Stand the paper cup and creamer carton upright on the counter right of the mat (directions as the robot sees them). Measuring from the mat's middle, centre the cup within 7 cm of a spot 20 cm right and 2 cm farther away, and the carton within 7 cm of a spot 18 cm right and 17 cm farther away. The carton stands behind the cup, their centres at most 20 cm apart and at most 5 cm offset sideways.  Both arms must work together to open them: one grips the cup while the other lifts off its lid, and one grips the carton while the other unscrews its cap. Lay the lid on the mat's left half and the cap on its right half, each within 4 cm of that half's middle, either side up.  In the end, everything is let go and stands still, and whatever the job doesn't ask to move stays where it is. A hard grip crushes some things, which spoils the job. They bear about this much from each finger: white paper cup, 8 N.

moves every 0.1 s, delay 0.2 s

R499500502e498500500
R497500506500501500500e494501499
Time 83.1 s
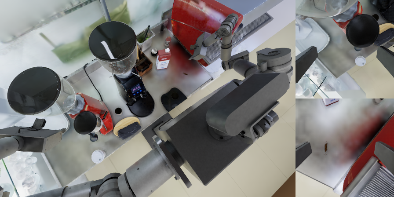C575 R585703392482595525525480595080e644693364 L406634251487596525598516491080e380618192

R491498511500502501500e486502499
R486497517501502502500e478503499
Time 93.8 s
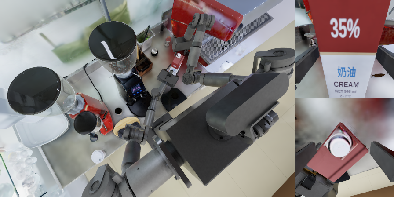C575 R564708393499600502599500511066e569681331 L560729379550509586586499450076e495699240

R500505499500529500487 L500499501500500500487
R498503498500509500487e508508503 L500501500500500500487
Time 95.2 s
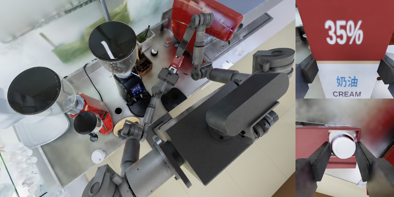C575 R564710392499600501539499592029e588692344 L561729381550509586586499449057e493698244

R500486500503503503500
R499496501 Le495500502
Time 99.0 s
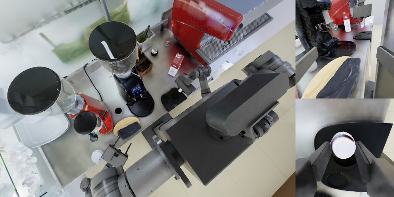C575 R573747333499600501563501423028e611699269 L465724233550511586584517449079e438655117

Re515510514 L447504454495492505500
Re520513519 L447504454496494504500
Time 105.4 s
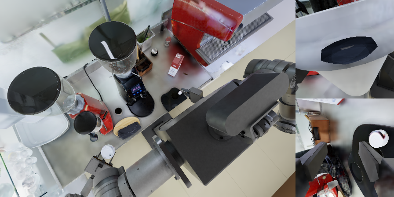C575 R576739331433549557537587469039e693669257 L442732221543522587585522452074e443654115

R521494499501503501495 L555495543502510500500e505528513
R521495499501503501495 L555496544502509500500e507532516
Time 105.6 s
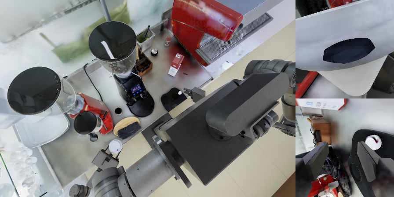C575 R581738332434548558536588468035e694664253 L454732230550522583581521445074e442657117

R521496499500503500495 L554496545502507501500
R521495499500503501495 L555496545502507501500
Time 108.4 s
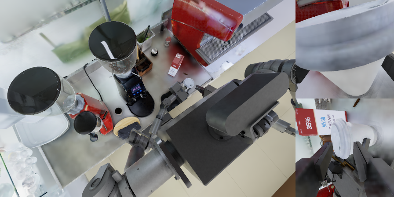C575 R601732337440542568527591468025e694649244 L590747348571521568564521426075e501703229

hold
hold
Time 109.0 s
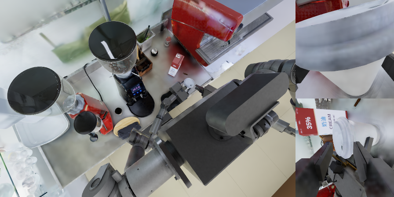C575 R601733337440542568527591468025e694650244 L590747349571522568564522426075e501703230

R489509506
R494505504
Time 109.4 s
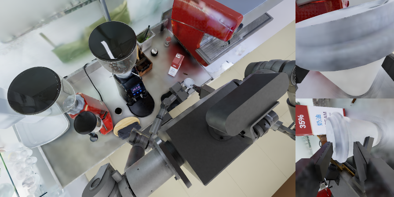C575 R597736339440542568527591468025e692656246 L590747349570522568564522426075e501703230

hold
R499501501
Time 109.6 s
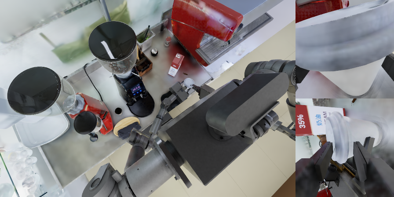C575 R597737339440542568527591468025e692656246 L590747349570522568564522426075e501703230

R498502502
R499501501500500500495
R500500501501500500495
R500500500500500500495
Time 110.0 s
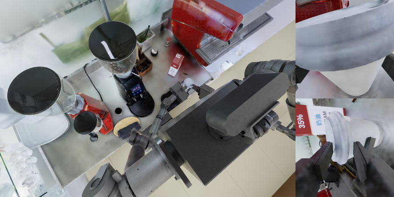C575 R596737340440542568527591468024e692657246 L590747349570522568564522426075e501703230

R500500500500500500495
R500499500500500500495
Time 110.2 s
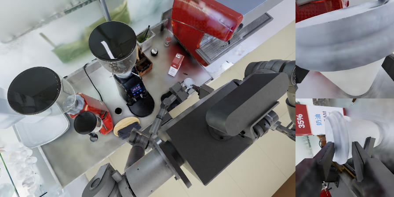C575 R596737340440541568527591469020e691657246 L590747349570522568564522426075e501703230

R500500500500500500495
R500500500500500500495
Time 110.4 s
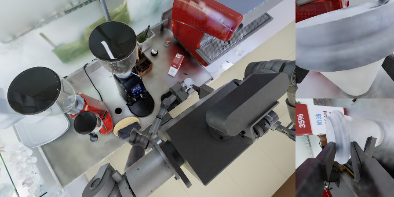C575 R596737340440541568527591469018e691657246 L590747349570522568564522426075e501703230

hold
R500497500498500498509
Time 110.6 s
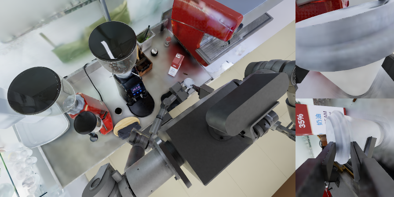C575 R596737340440541568527591469017e691657246 L590747349570522568564522426075e501703230

R500495500496500496500
R499492500495500495500
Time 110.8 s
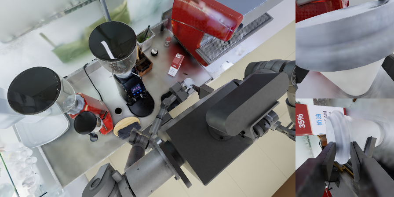C575 R596737340440542568528591468017e692657246 L590747349570522568564521426075e501703230

R499492500494500495500
R499489500496499497500
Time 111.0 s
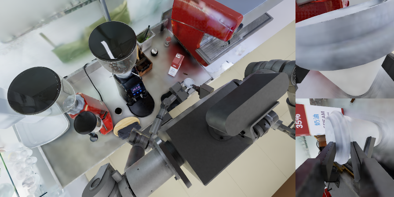C575 R596736340442547567531588465018e694656248 L590747349571522568564521426075e501703230

R500488501498499498500
R502488501
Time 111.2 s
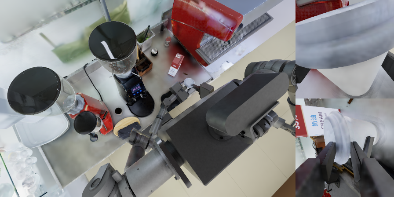C575 R597735340444552565534585461018e696655250 L590746349571521568564521426075e502703230

R502486501
R502492500
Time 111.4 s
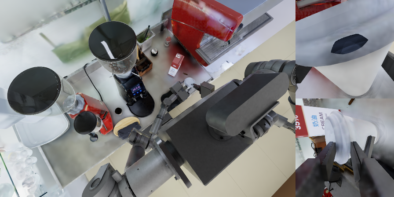C575 R597732340445554564536584460018e698654251 L591745349571521568564521426075e502703230

hold
hold
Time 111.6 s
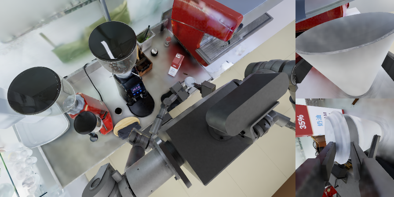C575 R597729340444553564535585460018e699653251 L591746349571521568564521426075e502703230

hold
hold
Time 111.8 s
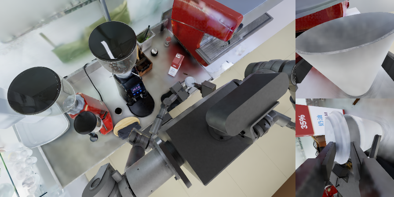C575 R597729340444553564536585460018e699653251 L591746349571521568564521426075e502703230

L500505500
L500510500
L500506501500500500514
L501500501500500499505
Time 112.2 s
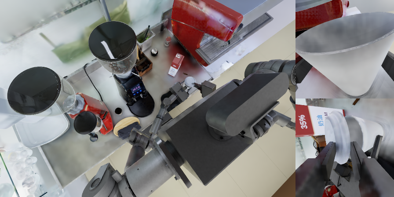C575 R597729340444553564535585460018e699653251 L590748348570521568564522426075e502703230

hold
hold
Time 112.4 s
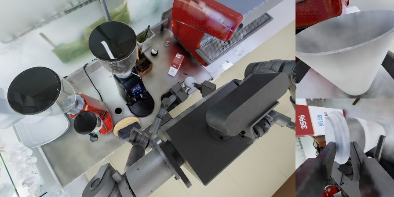C575 R597729340444553564535585460018e700653251 L590749348570521568564522426078e502702231

hold
hold
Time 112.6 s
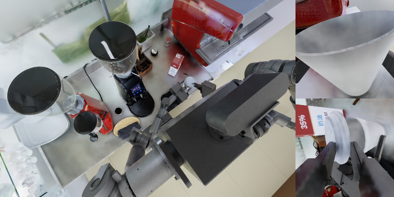C575 R597729340444553564535585460018e700653251 L590749349570521568564521426079e502702231

L489497490
L477494480
L468493472e481518456
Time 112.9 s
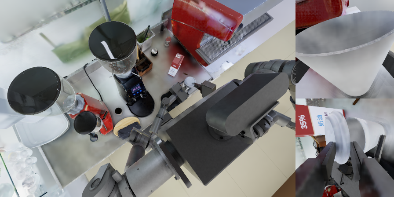C575 R597729340444553564535585460018e700653251 L590748348571521568564521426079e501703230

L463494468e483516450
R489502492500497500500 L457493463498497499500
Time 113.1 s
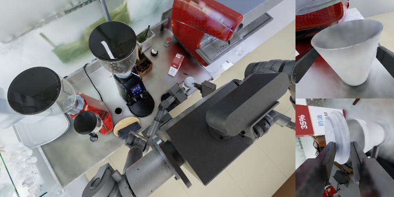C575 R597729340444553564535585460018e700653251 L585746344571520567564522426079e497706223

R479504484500493500500 L451491459498497499500
R467506475500489500500 L450492457498497499500
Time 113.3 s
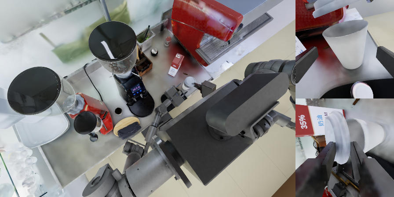C575 R596729339444554563536584460018e700653252 L577743337571520568564522427079e494709213

R458507468500487500500e498520510 L448492457499497499500
R454507466500486501500e495524511 L448492457498497499500
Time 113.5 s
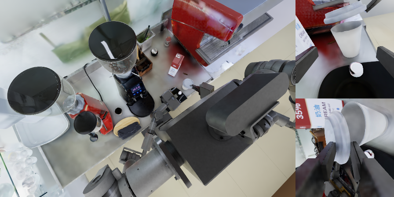C575 R591730335440554559538584462018e700655253 L567740328570520569566520428079e489712201

R454508465500486501500 L448493457498497500500
R458511469500487501500 L449491457498497499500e458492451
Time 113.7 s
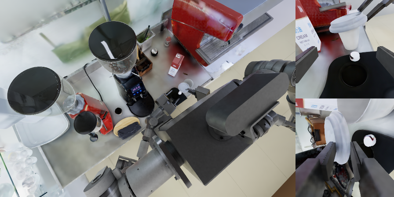C575 R582732327435554553543584467018e699660256 L557738319568520570568519429079e483712189

R462513473500489501500 L449492457498497499500e454488453
R471517480500492500500e486522505 L450493458498498500500
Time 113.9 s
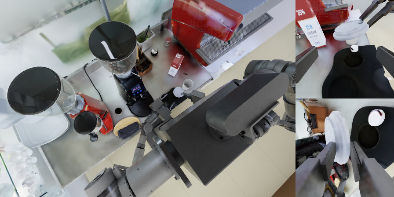C575 R573734320429554546545584470018e698665259 L547735310567520571569517430079e476711179

R478520486500495501500 L449492458498498500500
R486526491 L461494467
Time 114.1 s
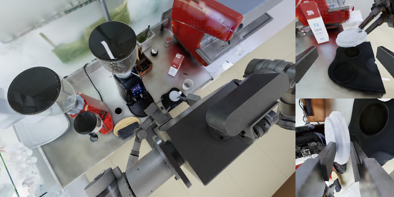C575 R566738314426554540548584474018e696671262 L537732301566520572571515431079e467708169

R489528493 L472498477498499501500
R491526494 L486500488
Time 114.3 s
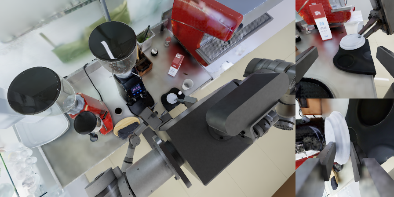C575 R563743311425554538548584475018e693674262 L528730293565520573572514432079e460704160

R492522495 L496501496
R496511498500500500514
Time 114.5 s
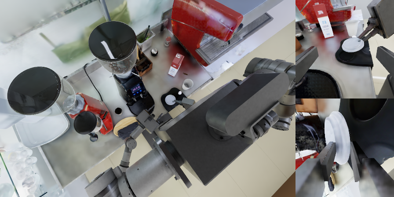C575 R561749310425554538548584476018e690677261 L523730289565521573572514432079e456702156

R498502500500500500510
hold
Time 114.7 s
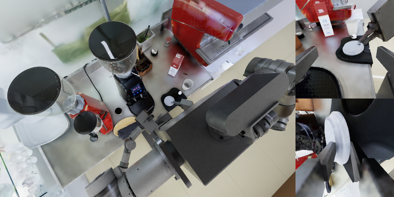C575 R560753309425554538548584476022e688678261 L522730289565522573572514432079e455701155

hold
hold
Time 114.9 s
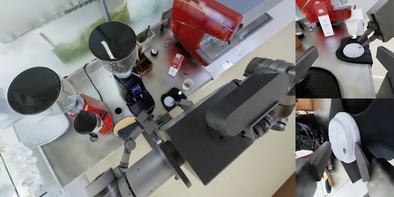C575 R559753309425554538548584476028e688679261 L522730289565522573572514432079e455701155

hold
R507498496
R513495494
R520487494500500499512
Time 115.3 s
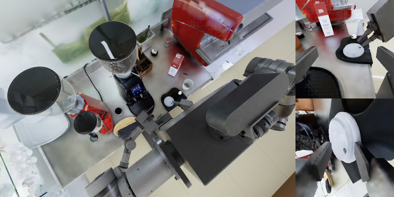C575 R559753309424554538548584476028e688678261 L522730289565522573572514432079e455701155

R525479496500500499512
R522480496500500500540
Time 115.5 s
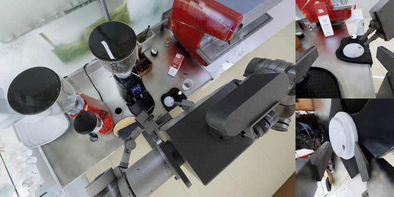C575 R562751307425554538548584476032e690675260 L522730289565522573572514432079e455701155

R518483497500500500540
R511492498500500499520
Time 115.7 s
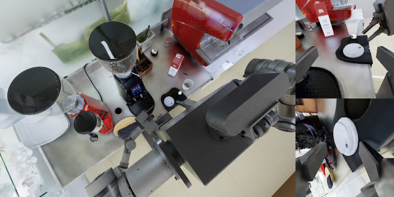C575 R567746307425554538548584476050e695670259 L522730289565522573572514432079e455701155

R504499499
hold
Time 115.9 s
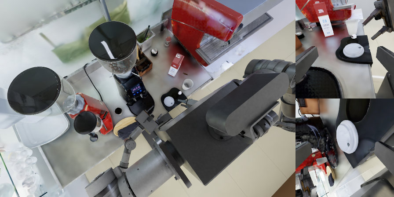C575 R570743307425554538548584476079e697667259 L522730288565522573572514432079e455701155

hold
hold
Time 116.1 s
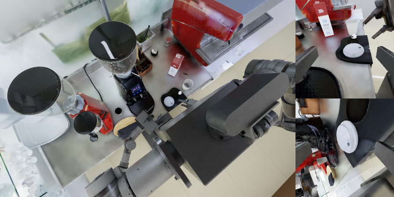C575 R570743307425554538548584476080e698666259 L522730288565522573572514432079e455701155

hold
hold
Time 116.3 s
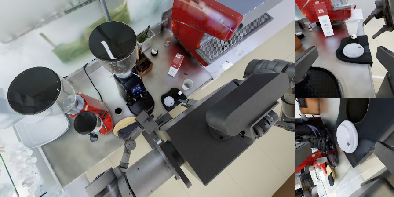C575 R570743307425554538548584476080e698666259 L522730288565522573572514432079e455701155

hold
hold
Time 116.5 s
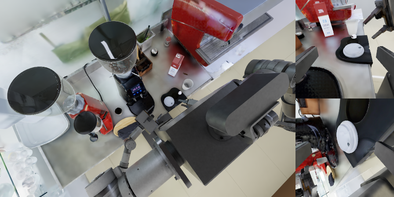C575 R570743307425554538548584476080e698666259 L522730288565522573572514432079e455701155

hold
hold
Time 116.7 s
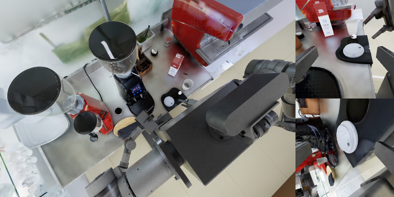C575 R570743307425554538548584476080e698666259 L522730288565522573572514432079e455701155

hold
hold
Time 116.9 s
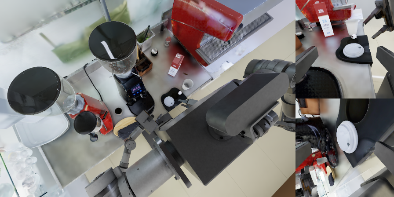C575 R570743307425554538548584476080e698666259 L522730288565522573572514432079e455701155

hold
hold
